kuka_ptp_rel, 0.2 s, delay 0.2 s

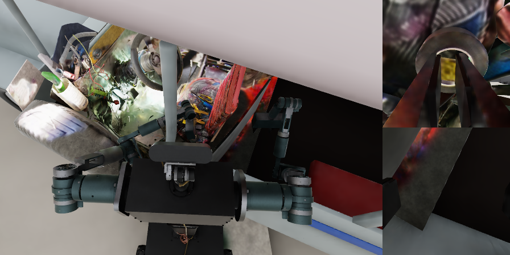R joints -70 74 100 -112 18 133 -5, 433 -406 137, 3 2 -100, 4 -100 -2, 80. L joints -126 -109 151 -67 -31 94 23, 434 -28 47, -9 -16 -98, -100 -2 9, 10. Camera -170 -35 1263, 47 2 -88, 5 -100 1

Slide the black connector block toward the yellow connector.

L: PTP_REL {A1 -0.14, A2 0.12, A3 0.13, A4 0.00, A5 -0.11, A6 -0.05, A7 -0.13}
L: GRIP(25.2)
